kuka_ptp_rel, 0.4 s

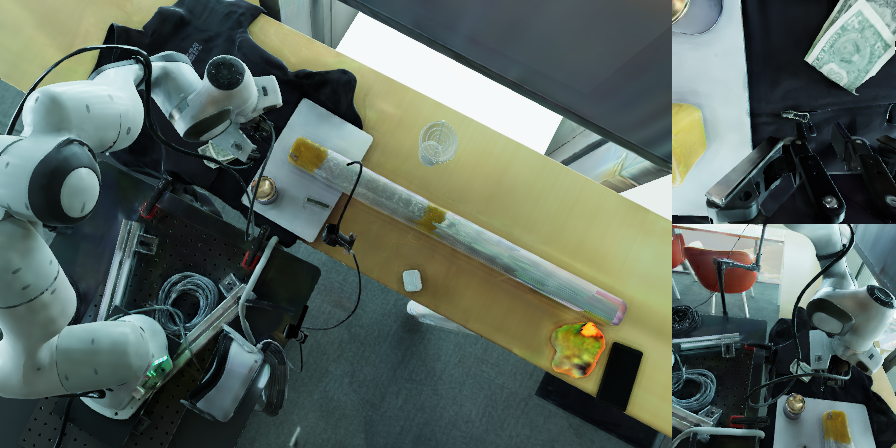R joints 38 40 -30 -120 43 150 -24, 560 42 50, 0 0 -100, 1 100 0, 32. Camera 289 -334 1480, 12 6 -99, 49 -87 1

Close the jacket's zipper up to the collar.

GRIP(32.4)
